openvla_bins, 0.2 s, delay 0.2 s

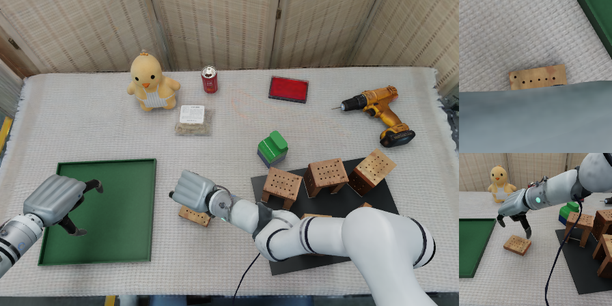R -87 132 830, -10 59 80, -86 -46 23, 98, tips -23 69 144, -25 156 149, -37 81 95, -41 87 70, -53 92 57. L -316 131 719, 35 45 82, 23 -89 39, 86, tips 0 74 139, 12 150 148, 23 82 97, 37 84 82, 59 86 88. Camera 902, -2 -41 -91

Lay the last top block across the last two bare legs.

127 131 134 130 126 122 255 128 128 128 128 128 128 128 128 128 128 128 128 128 128 128 128 128 128 128 128 128 222 128 128 128 128 128 128 128 128 128 128 128 128 128 128 128
